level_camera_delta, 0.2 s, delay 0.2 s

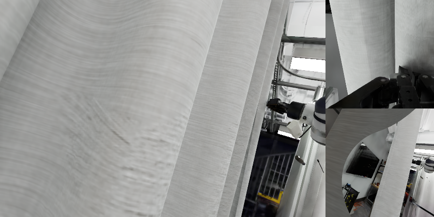R 334 -414 938, -76 -11 64, -64 4 -76, 7. Camera 470, -9 -20 97, 91 -41 0

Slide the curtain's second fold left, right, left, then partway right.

R480528501494495494493
